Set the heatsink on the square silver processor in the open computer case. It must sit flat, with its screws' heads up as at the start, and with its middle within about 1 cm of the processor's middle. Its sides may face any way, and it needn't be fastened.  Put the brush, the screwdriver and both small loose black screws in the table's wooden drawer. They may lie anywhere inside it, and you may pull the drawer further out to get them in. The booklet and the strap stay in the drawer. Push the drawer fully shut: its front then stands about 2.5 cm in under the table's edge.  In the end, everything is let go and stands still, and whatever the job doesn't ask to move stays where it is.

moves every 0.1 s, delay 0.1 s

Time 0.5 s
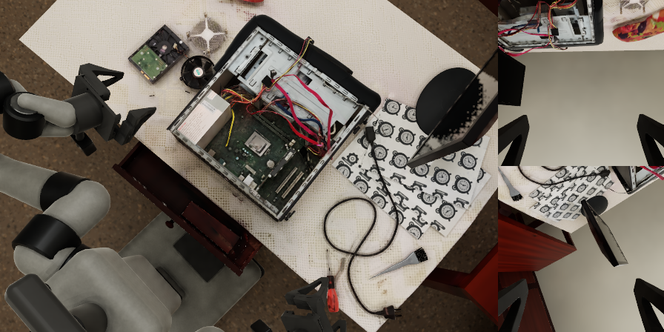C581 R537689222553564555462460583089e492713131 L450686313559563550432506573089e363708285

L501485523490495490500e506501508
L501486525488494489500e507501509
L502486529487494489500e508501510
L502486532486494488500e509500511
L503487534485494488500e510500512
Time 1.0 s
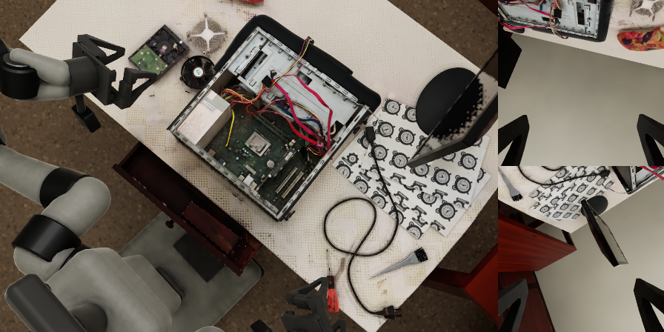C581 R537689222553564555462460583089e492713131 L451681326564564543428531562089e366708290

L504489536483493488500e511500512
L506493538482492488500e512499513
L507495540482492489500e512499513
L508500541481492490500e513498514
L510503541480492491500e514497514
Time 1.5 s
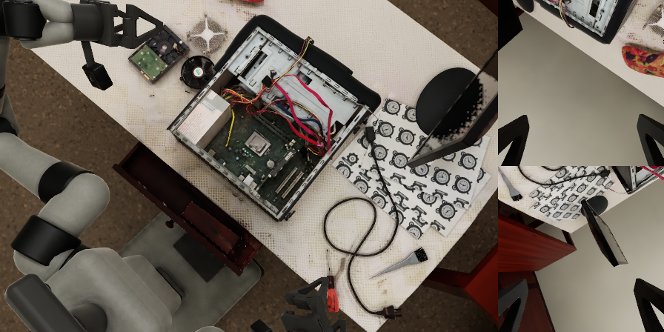C581 R537689222553564555462460583089e492713131 L455680345570565531428559537089e371708296

L513508540480492492500e515496514
L515514539480491494500e516495513
L517518536480491495500e516494513
L519522534480491497500e517493513
L521527531481491499500e518492513
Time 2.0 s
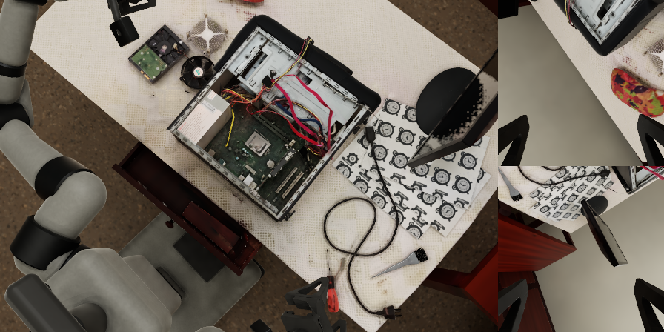C581 R537689222553564555462460583089e492713131 L462690364571569517430572501089e379705303

L522530526482492501500e518491512
L521534522483492503500e518489511
L520536519484491505500e517488510
L518538515486491507500e517488509
L516539512487491508500e517488508
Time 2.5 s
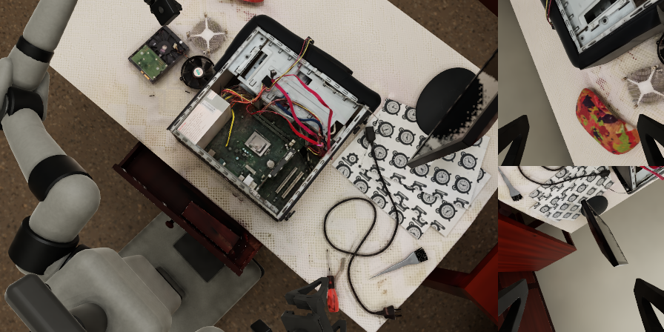C581 R537689222553564555462460583089e492713131 L472711375562578503427560467089e387700308

L513540509489491509500e517487507
L508540507491492511500e516487506
L504538505493492512500e516486505
L499535505494491513500e514486504
L496533503496492513500e514486503
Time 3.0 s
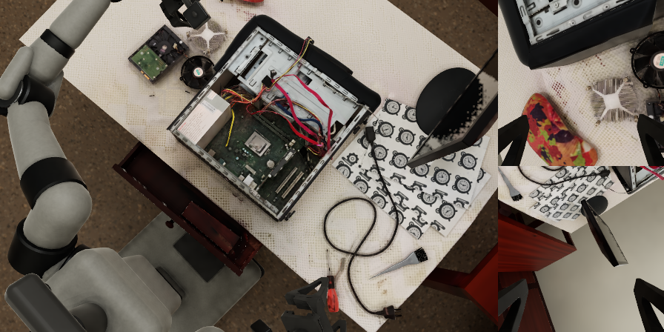C581 R537689222553564555462460583089e492713131 L474735378544590494423534446089e394694311

L491530504498493513500e513486502
L488527505499494513500e512487501
L485522506501493513500e511488501
L484518506502494512500e509488500
L484515506502495511500e508489500
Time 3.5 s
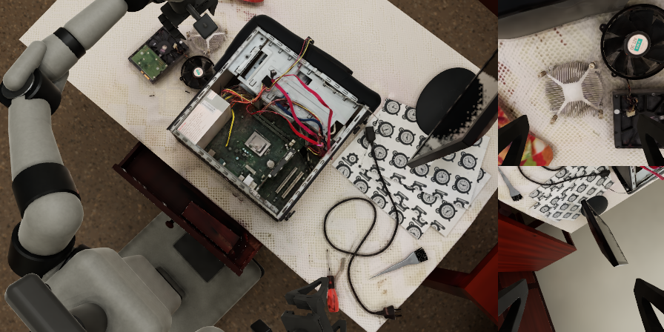C581 R537689222553564555462460583089e492713131 L467752378520598494424511436089e400687312

L482512509503495510500e508490500
L485508507503496509500e506491499
L488505506503497507500e505493499
L490503506503497506500e504494499
L492503505503498504500e503496500
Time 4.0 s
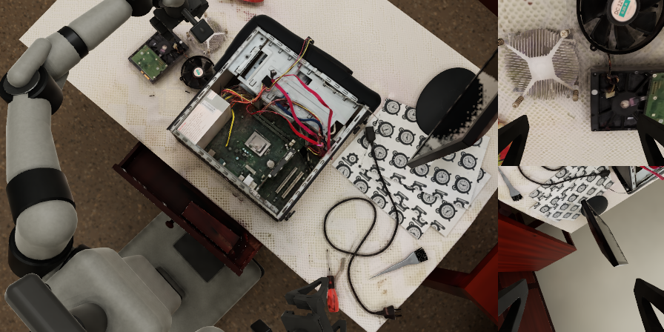C581 R537689222553564555462460583089e492713131 L457758380502600497428500431089e402683311

L497501503e502498500
L500500503e502499500
L501499503
L501499502
L502500501
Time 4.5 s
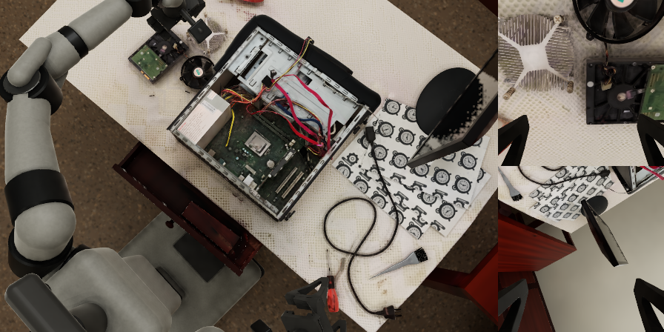C581 R537689222553564555462460583089e492713131 L455759381500600499429499430089e403682311

L502500501
hold
hold
hold
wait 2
L502506502500500500481
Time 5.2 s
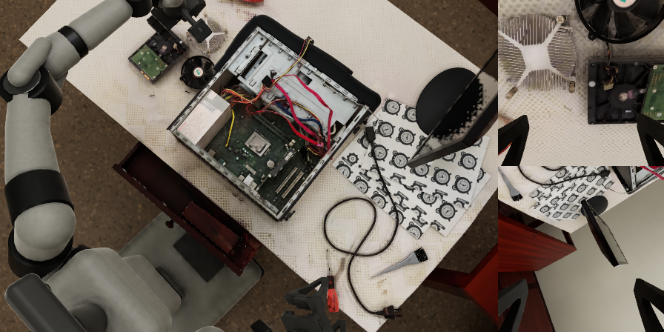C581 R537689222553564555462460583089e492713131 L456759381500600500429500430089e403682311

L503512503500500500481
L504517503500500500467
L505519503499500500478
L504519503499500500469
L504517502499501500482
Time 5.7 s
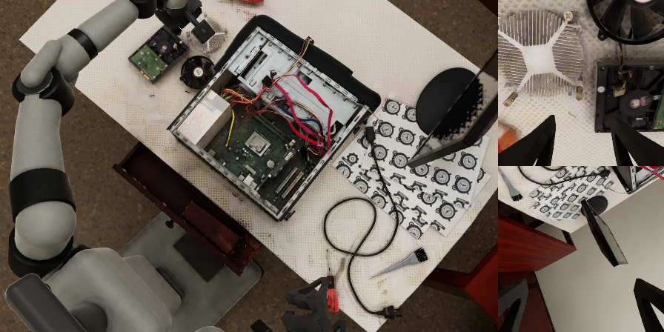C581 R537689222553564555462460583089e492713131 L457764384500600500429500429041e407686312

L503510500500501500491
L501504499
hold
hold
hold
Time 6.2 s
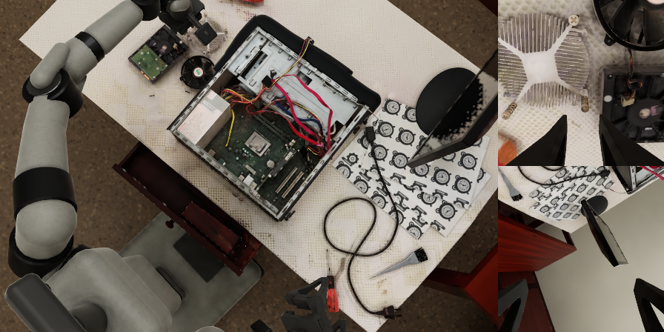C581 R537689222553564555462460583089e492713131 L458768384500600500429500430026e410689312

hold
hold
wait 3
L499509499
L499517499
L498520499
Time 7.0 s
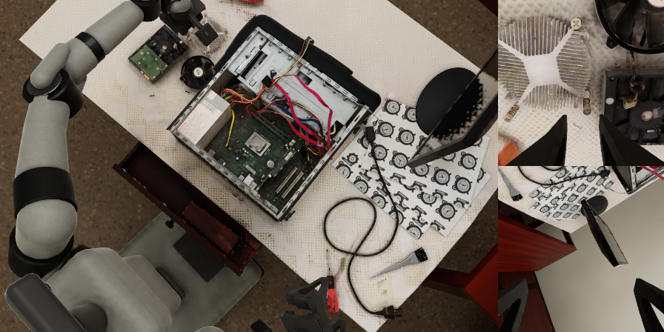C581 R537689222553564555462460583089e492713131 L458769384500600500429500430026e410689312

L499519499
L502509499499500500489
L502502499499500500489
L501499500500500500494
hold
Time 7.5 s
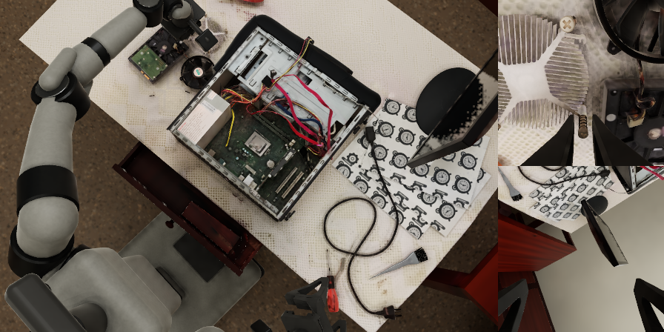C581 R537689222553564555462460583089e492713131 L457775383500600500429499429015e412692312

hold
hold
L500500500500500500485
L499500500500500500485
L499500500500500500494
L500500500500500500494
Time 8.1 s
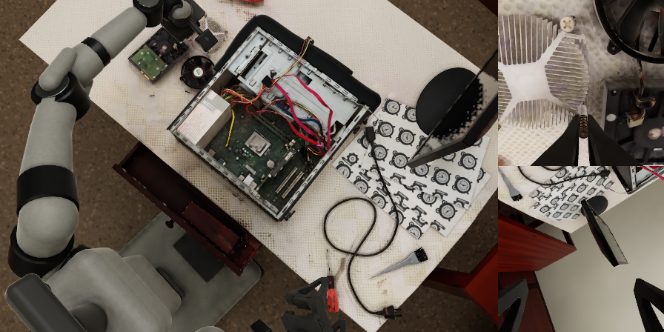C581 R537689222553564555462460583089e492713131 L458775383500600500429499429007e411692312

L501500500500500500494
L500493500
L499486500
L501471501
L500459503
L500461505
L499471504
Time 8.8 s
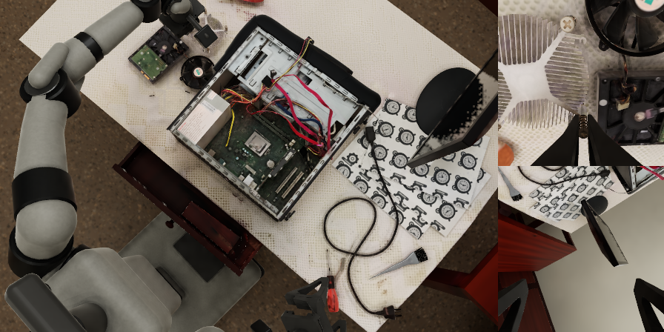C581 R537689222553564555462460583089e492713131 L458766383500600499429499430007e409688312

L499487501
L499497499
hold
hold
L500498500
hold
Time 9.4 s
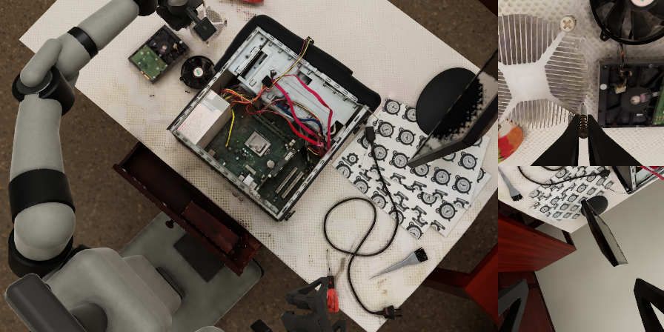C581 R537689222553564555462460583089e492713131 L458761384500600500429500430007e407685312

hold
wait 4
L498491498
L497483497
L494464493
L491452489
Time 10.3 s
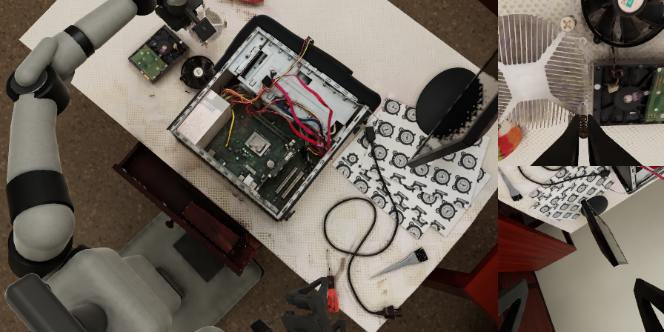C581 R537689222553564555462460583089e492713131 L458757381499600499429499430007e404681311

L492452473501498500494
L494461460501496500494
L499479444501497500494
L502491440502496500494
L507495436502497499494
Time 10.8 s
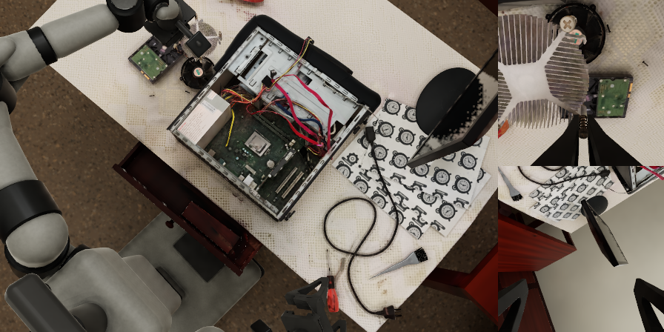C581 R537689222553564555462460583089e492713131 L457740360498600498432497427007e390666305

L509494439502497498494
L516495441502496499494
L523495442502496499494
L535496445502497499494
L545497445501499498494
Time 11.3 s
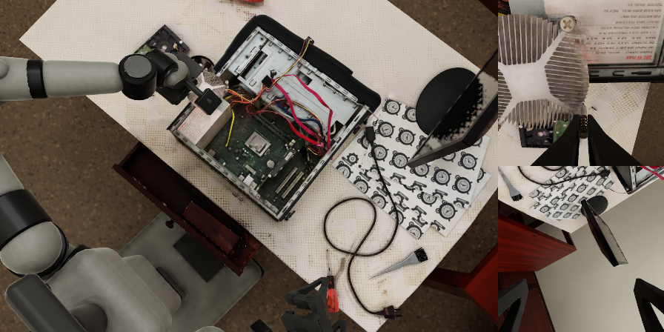C581 R537689222553564555462460583089e492713131 L463739327498600498438497422007e387660300

L553498451501499498494
L556499453501499499494
L553504461502499498494
L545509468
L528526481500499499494
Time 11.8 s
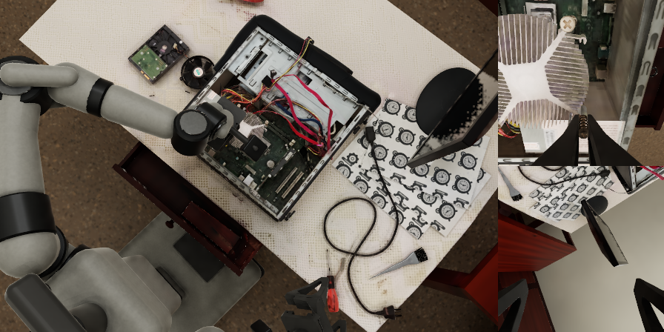C581 R537689222553564555462460583089e492713131 L487739304499600499441499420007e408667308

L516541490
L506546498e513528503
L503545503e508524501
L503535507
L505528511
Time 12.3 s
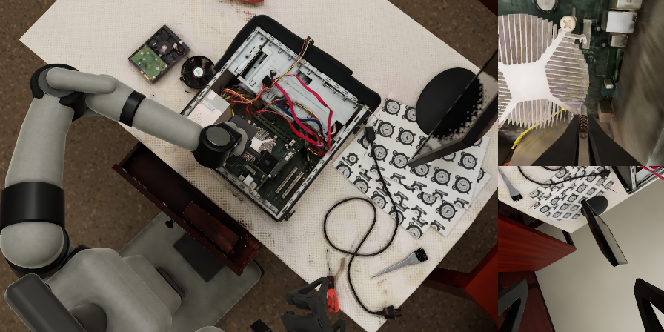C581 R537689222553564555462460583089e492713131 L491758300498600498442497418007e417679309

L504521514
L504518513
L503511508
L503505504
L503501502
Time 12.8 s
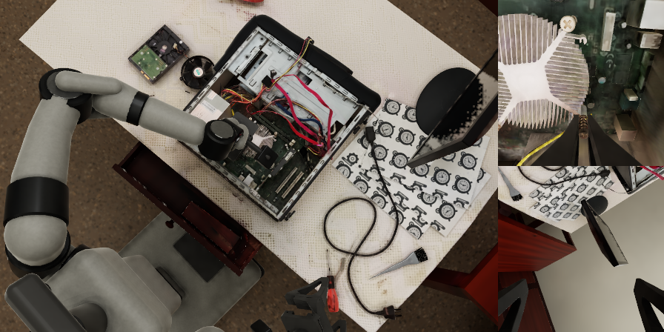C581 R537689222553564555462460583089e492713131 L492766305498600498443497418007e418684310

L503501502
L503501502
L503501502
L502501501
hold
hold
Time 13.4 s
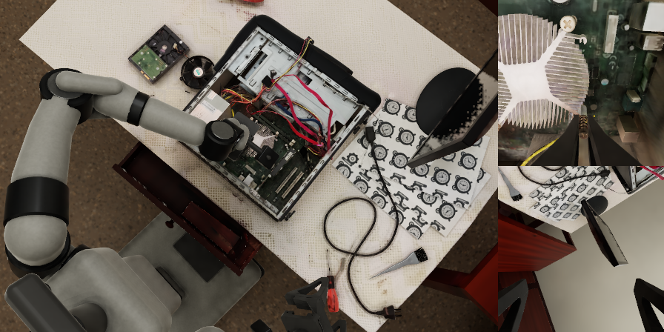C581 R537689222553564555462460583089e492713131 L492766305499600499442498419007e418684310

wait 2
L500502500
L501505499
L501506498
L501506498
L501505499
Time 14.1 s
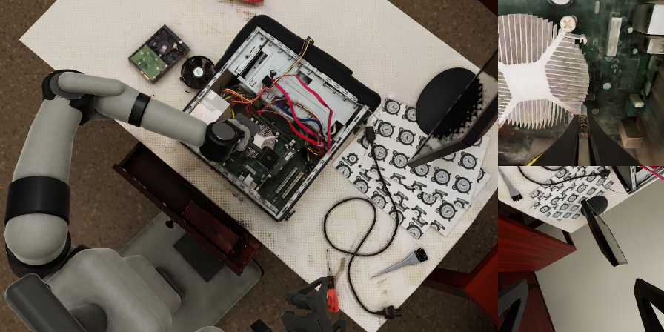C581 R537689222553564555462460583089e492713131 L493768305499600499442499418007e418686310

L500504500
L500505499
L500505499
L500504499
hold
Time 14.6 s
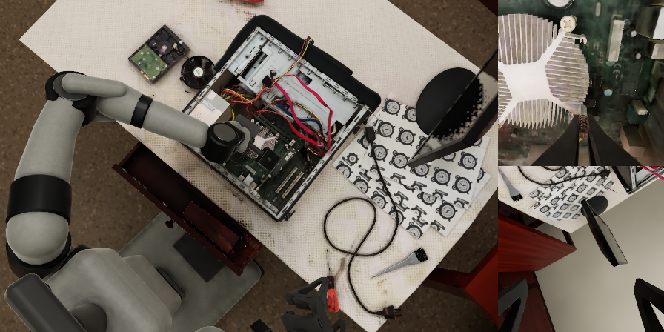C581 R537689222553564555462460583089e492713131 L493770304499600499442499418007e419687309

hold
hold
hold
L500500501500500500516
L500500501500500500516
L500500500500500500513
